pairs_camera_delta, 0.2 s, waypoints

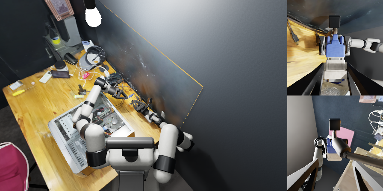R -71 44 1272, -71 -68 -19, -33 7 94, 61. L -130 15 1252, 86 44 27, 33 -7 -94, 39. Camera 1271, 3 -54 -84

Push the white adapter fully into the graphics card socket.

R: position x=-7 y=-11 z=-2 rotation rx=-0.5 ry=-0.9 rz=-0.6 grip=-5 | L: grip=-39
